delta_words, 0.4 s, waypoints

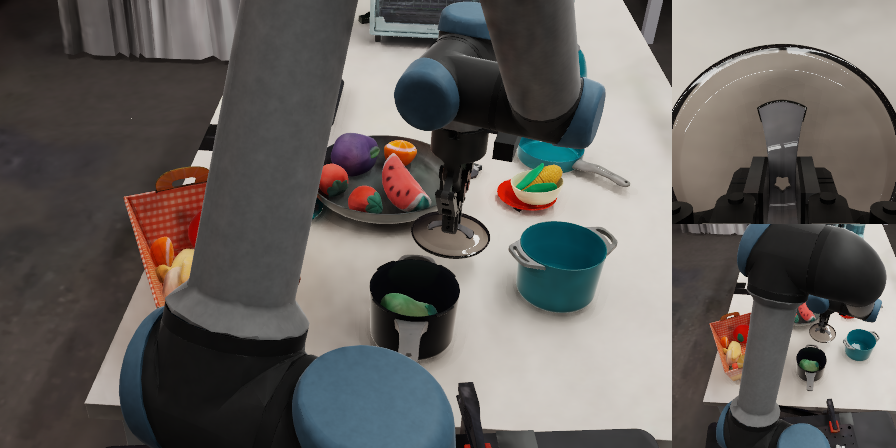R 163 659 961, 0 100 0, -35 0 -94, 12. Camera 737, 0 57 82, 100 0 0

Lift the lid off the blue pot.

R left 1 down 6 away 1 tipaway 0 close 12
